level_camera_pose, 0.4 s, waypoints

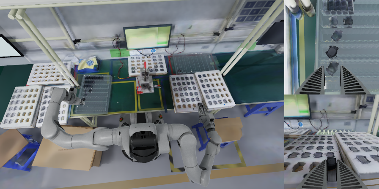R 524 1224 510, -4 29 96, 100 -1 4, 25. L -576 1230 547, 1 98 22, 100 0 -2, 42. Camera 1290, -1 89 46, 100 1 0
R631806377496529596600499504025 L356808387501598522600500498042

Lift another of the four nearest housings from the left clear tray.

R631807377496529596600499504020 L356807387501598522600500498042
